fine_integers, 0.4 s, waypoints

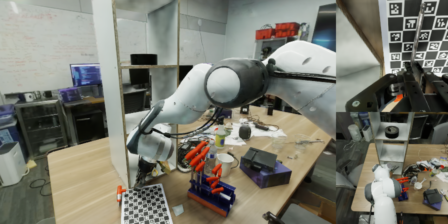R 693 187 54, 17 37 -91, -91 42 0, 5. Camera 82 436 628, 78 -56 -29, -58 -81 0
69331,18667,5445,-14962,23331,3166,453

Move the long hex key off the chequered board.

66101,18370,5541,-17487,22303,4431,0
